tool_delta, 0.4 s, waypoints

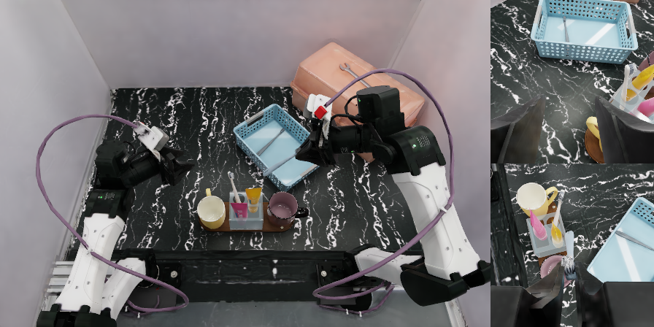R 126 580 373, -84 48 25, 26 -4 96, 11. L -165 684 422, 75 20 63, 65 -7 -76, 50. Camera 943, 0 86 51, 100 0 0

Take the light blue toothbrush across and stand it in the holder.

R486444510505485491489 L487493464524480494501
